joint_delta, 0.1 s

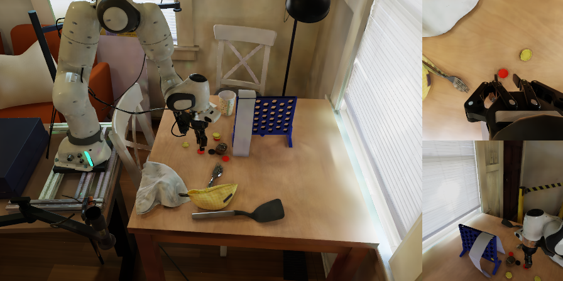R joints 12 23 -1 -144 -4 167 0, 445 87 42, 0 -1 -100, -26 97 -1, 48. Camera 457 -1002 1009, 2 76 -65, 100 -4 0

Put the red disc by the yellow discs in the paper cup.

R500503501502504503497501
